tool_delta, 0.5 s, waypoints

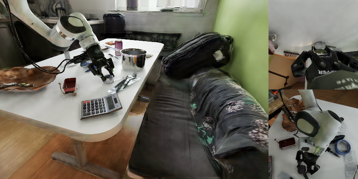R -125 297 615, 48 78 -40, 63 0 77, 57. Camera 318, 2 51 86, 100 -3 0

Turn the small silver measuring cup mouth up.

R499499499500501500453
